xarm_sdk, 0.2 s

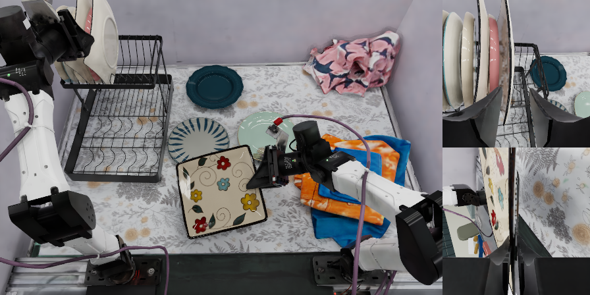R 194 -40 154, 9 88 -47, 24 -48 -85, 5. L 440 353 430, 95 -18 -25, -13 -97 20, 33. Camera -185 18 964, 52 2 -86, 0 -100 -2
right.set_servo_cartesian([193.7, -40.5, 153.7, -118.9, -15.0, 2.1])
right.set_gripper_position(49)
left.set_servo_cartesian([440.3, 353.3, 429.7, 141.8, -71.1, 28.8])
left.set_gripper_position(307)

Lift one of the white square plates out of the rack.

right.set_servo_cartesian([196.5, -41.6, 126.4, -122.5, -12.5, -0.8])
right.set_gripper_position(0)
left.set_servo_cartesian([438.6, 354.3, 428.2, 142.9, -69.5, 27.3])
left.set_gripper_position(303)
